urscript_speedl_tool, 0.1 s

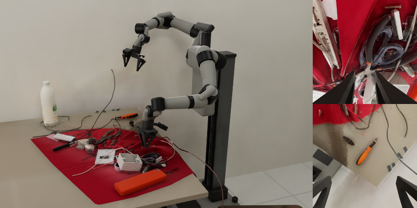R -150 460 1914, -28 95 -13, -83 -17 52, 89. L -54 738 1432, -11 99 -7, 52 0 -86, 26. Camera 820, 0 34 94, 100 0 0

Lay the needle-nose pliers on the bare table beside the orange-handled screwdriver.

speedl(in_tool([0.000, 0.000, 0.000, 0.00, 0.00, 0.00]), a=5) # right
rq_move(2) # right
speedl(in_tool([0.013, 0.041, 0.092, -0.09, 0.03, -0.05]), a=5) # left
rq_move(182) # left
